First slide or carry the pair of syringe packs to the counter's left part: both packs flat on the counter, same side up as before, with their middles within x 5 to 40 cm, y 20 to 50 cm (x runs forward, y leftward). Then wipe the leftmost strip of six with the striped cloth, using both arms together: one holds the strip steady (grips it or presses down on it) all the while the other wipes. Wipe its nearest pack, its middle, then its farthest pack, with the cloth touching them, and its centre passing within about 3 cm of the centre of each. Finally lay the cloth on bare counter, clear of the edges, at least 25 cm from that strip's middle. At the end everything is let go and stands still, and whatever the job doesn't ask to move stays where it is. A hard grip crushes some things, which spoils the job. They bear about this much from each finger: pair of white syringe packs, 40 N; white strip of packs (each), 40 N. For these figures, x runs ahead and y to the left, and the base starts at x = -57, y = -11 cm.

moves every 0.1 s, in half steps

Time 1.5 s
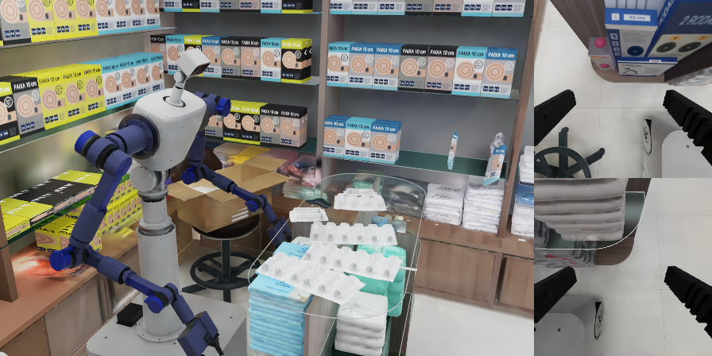C520 R459792590549585482466500406082e341710629 L530795791546587483465500406082e419708837 E500544

R501484504501496502500 L499486496499500503500
R506466510500494504500 L506470493
R510430520499486509500 L504438483496496506500
R513400529499480515500 L501410474496496512500
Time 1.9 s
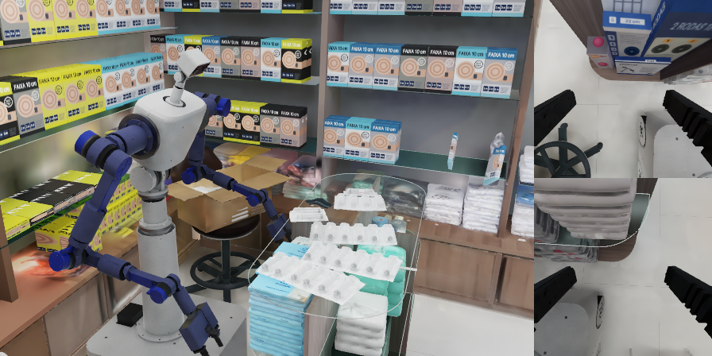C520 R459782594545588486472499404082e343710626 L529786789541589482466497406082e420709837 E500544

R517374532500476517493 L499386468495496515493
R518358536501474519493 L501370463493494515493
R518354536499472520493 L500364461491494516493
R518354536499472520495 L499362460491494516500
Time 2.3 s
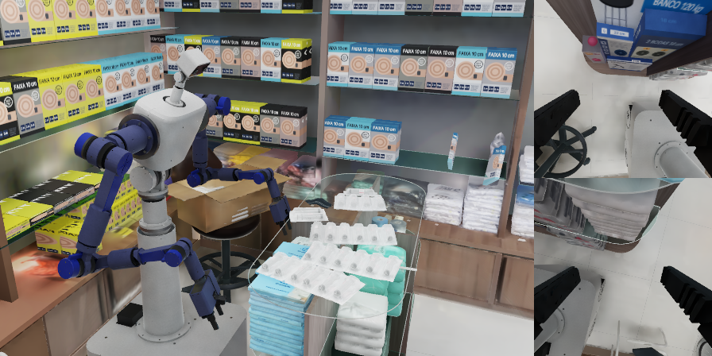C520 R462753601533594495492497400074e356711615 L527760781530593479470489405074e428711832 E500544

R518356536499474520494 L499364460492494518495
R521354537499474520495 L501364457491494516500
R519352538501472519494 L501362457493494515495
R518352536501472519495 L499362460493494516500
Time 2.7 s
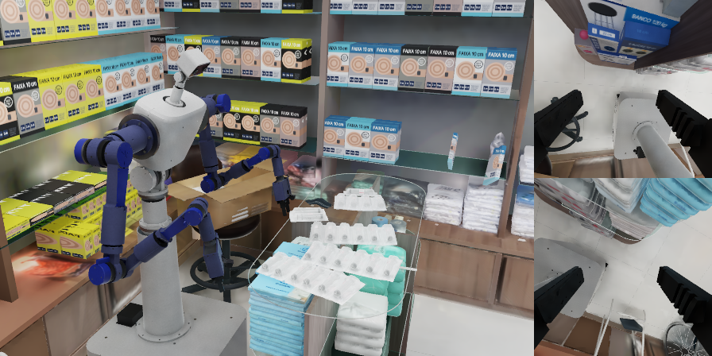C520 R465723609518598501512499401068e385706601 L525733773517596476476480405068e447712819 E500544

R521356537499472520494 L501360459491496516495
R521360539498472518495e643346314 L501360457491496516500
R529386547503464507494 L496370450493494516494
R535412551508456499495 L491380443491494516495e661444546
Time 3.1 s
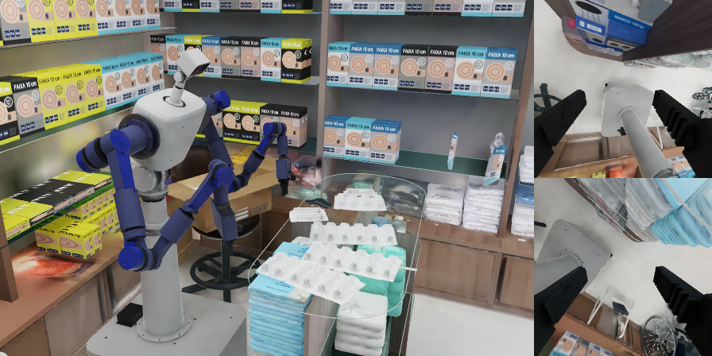C520 R471697619509599507536504407061e412686580 L522706762504595470483471406061e472706803 E500544

R550450581524448484494e541464489 L479412429503492507494
R562478594532442473495e506478476 L466438423516488498500e611438509
R564490595534442470494 L454462396519486493494e579444461
R563494598534442470495 L450480386520486490495
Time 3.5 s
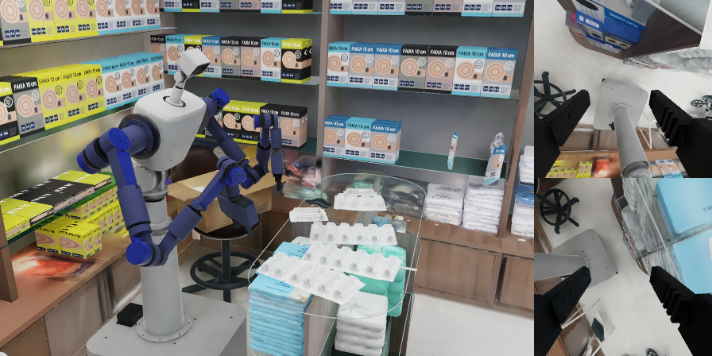C520 R484692639518592535574511434054e417683581 L514696744506598481493482402054e493695804 E500544

R564496600534442470494 L446484379521486492493
R564496602534442472500 L443484378519486493495e542432396
R556496592531448475495 L451486393517488494494
R551496583528454479500 L457486405514488492500
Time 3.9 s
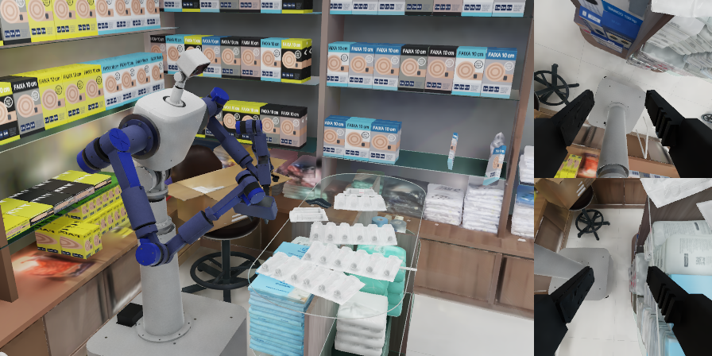C520 R497691659514576563596505472048e420687589 L502694720511599497502497400047e498684784 E500544

R535496557518468485500 L471488434509490495500e513454437
R521496537510482492500 L484490459505496496500e522458468
R508498516505492496500 L497494482
R502500506 L504494494
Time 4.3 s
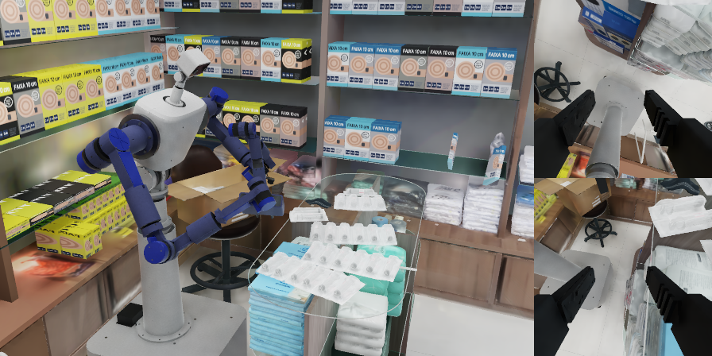C520 R501690666510570570599501485047e424687594 L498693713514599501505501400045e500678776 E500544

L504496499
L504496499
L504496499
L504496499
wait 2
B505499500
B510498500
B515498501
B518497501
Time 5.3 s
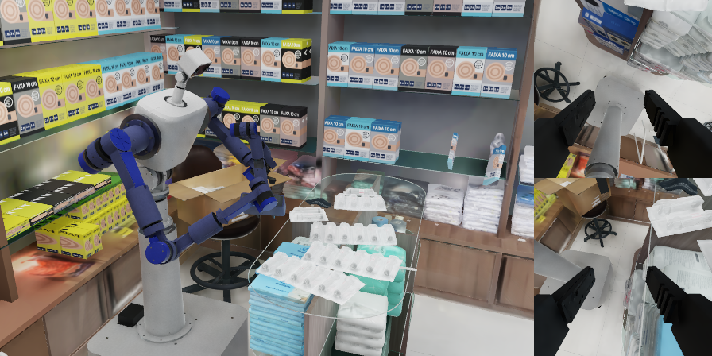C520 R502690666510570570599501485047e425687593 L500693712514599501506500400045e502678775 E500544

B519497501
B518496501
B518496501
B518496502
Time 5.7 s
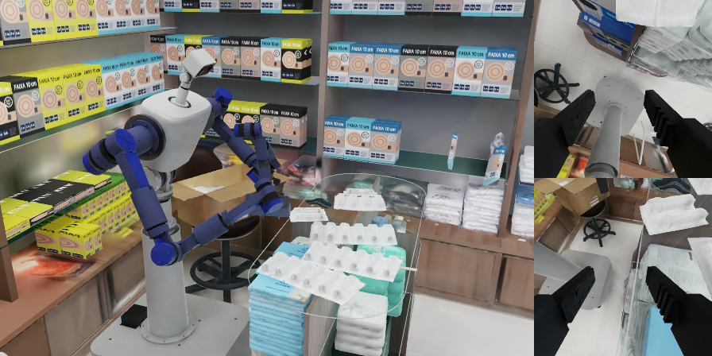C520 R507690663510570571599501485047e430687591 L505693710514599501506500400045e506678773 E500544

B519497502
B519497502
B519497502
B519497502
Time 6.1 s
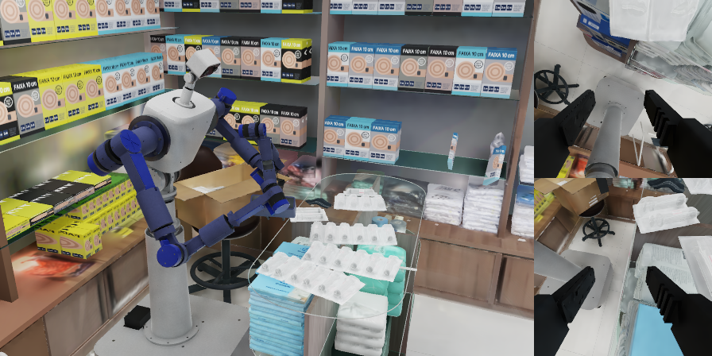C520 R511690661510570571599501485047e434687588 L509693708514599501506500400045e510678771 E500544

B518496501
B518496501
B518496501
B519496502
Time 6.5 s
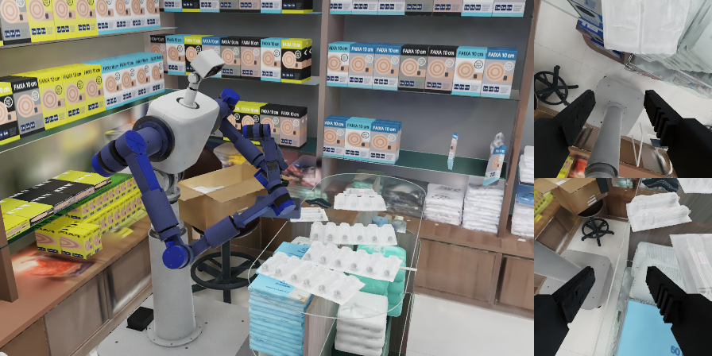C520 R515690659510570571599501485047e439687586 L513693706514599501506500400045e514678769 E500544

B519497502
B519497502
B519497502
B518496501
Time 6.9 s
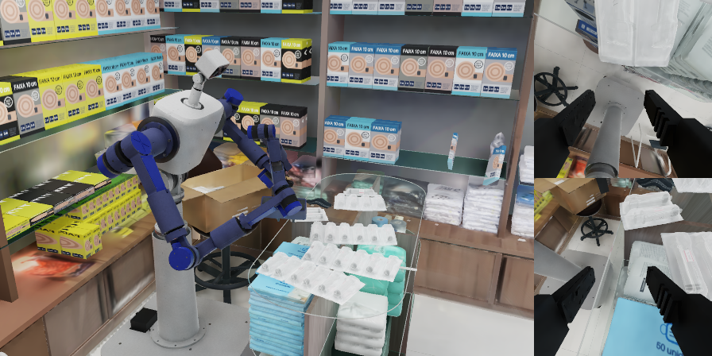C520 R519690658510570571599501486047e443687584 L517693704514599501507500400045e518678767 E500544

B518496501
B518496501
B519497502
B519497502
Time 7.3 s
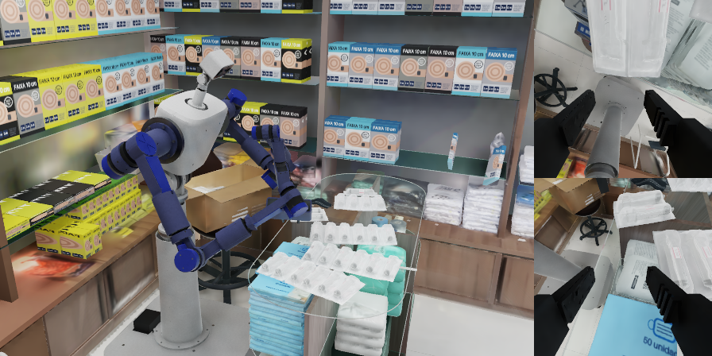C520 R524690655509570571599501486047e448687582 L522693702514599501507500400045e523678765 E500544

B519497502
B519496502
B518496502
B518496502
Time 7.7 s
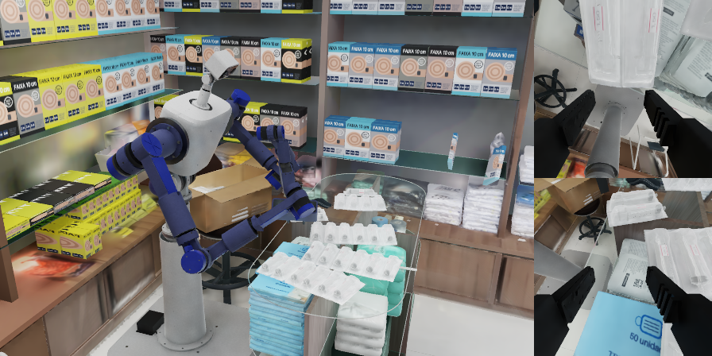C520 R529690654509570571599501486047e453687580 L526693700514599501507500400045e527678763 E500544

B518497501
B519497501
B519497502
B519496502
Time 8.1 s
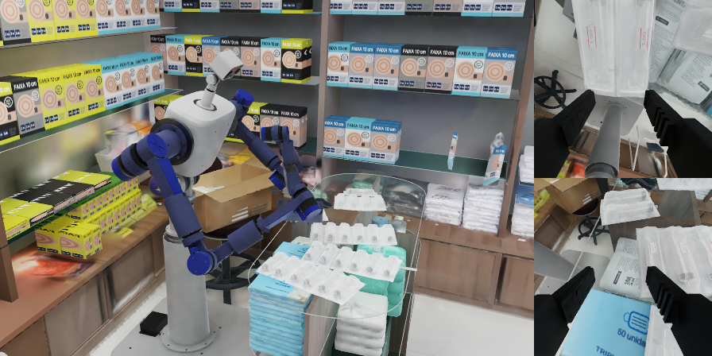C520 R533690652509570571599501487047e457687578 L530693698514599501507500400045e531678761 E500544

B519496502
B518496502
B518496501
B518497501
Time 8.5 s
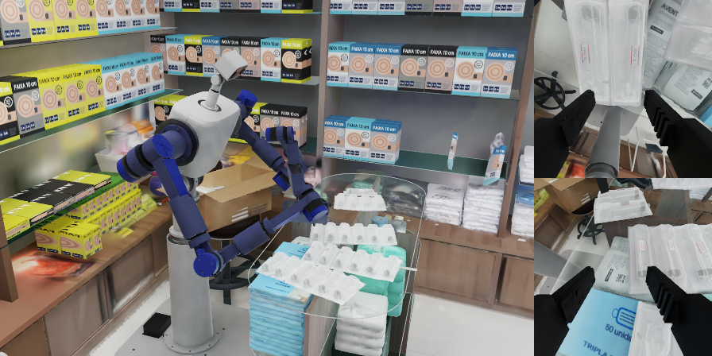C520 R537690650509570571599501487047e462687576 L534693697514599502508500400045e534678759 E500544

B518497501
B519497502
B519496502
B519496502
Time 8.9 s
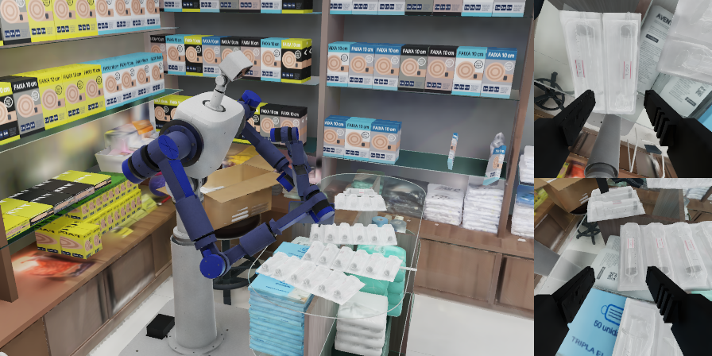C520 R542690648509570571599501487047e467687573 L539693694514599502508500400045e539678757 E500544

B514497501
B509498501
hold
hold
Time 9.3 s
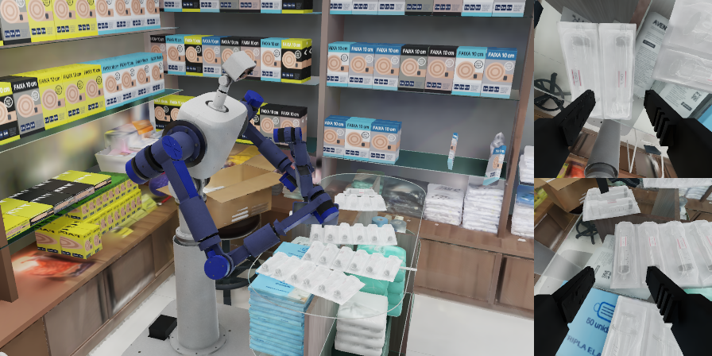C520 R545690647508570571599501487047e469687572 L541693693514599502508500400045e542678757 E500544

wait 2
L508516504
L515530507501502502500
L513538508e529494541
L508542506501502502500e532488542
